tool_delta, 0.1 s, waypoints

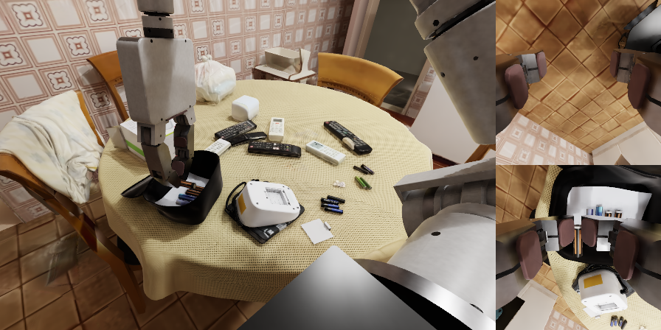R -159 356 386, -5 98 -17, 33 18 93, 17. L -613 519 26, 7 100 -4, 99 -7 -8, 102. Base. Head -38 39. Camera 451, 0 63 78, 100 0 0

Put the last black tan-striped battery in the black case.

R502498517500500500499 L500499500500500500500 B500500501 E502500
